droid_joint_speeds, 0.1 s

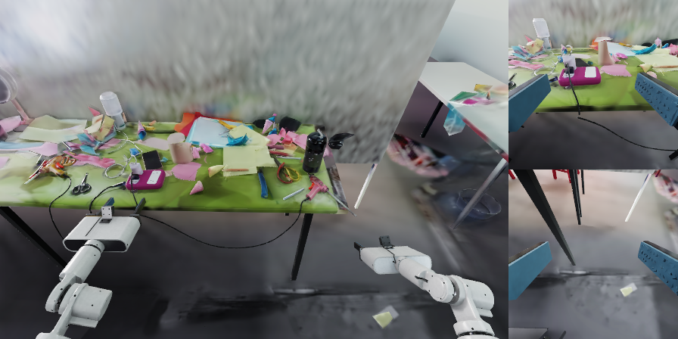R joints -98 76 100 -98 24 45 -14, 521 -419 -39, 74 1 -67, 3 -100 3, 94. L joints -78 -97 98 -104 30 15 -21, 574 410 130, 98 -1 -18, -1 -100 -1, 94. Torso joints 255. Base. Camera 56 -1 730, 75 0 -66, 0 -100 0

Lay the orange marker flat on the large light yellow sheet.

[0.00, 0.00, 0.00, 0.00, 0.00, 0.00, 0.00, 0.00, -0.06, 0.03, -0.01, 0.09, 0.53, -0.14, -0.68, 0.00, 0.000, 0.000, 0.000, 0.00]
